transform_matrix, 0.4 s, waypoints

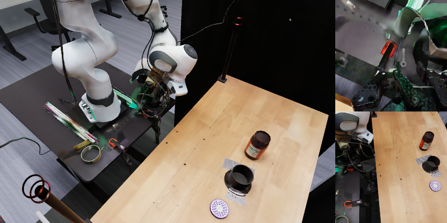R 162 191 60, -38 -19 -90, -44 90 0, 37. Camera 664 -313 762, -44 51 -74, 76 65 0
matrix: -0.811 -0.443 -0.382 0.162 -0.401 0.896 -0.189 0.191 0.426 0.000 -0.905 0.060; gripper: 0.037

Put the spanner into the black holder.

matrix: -0.739 -0.425 -0.523 0.146 -0.349 0.905 -0.244 0.187 0.577 0.002 -0.817 0.007; gripper: 0.021
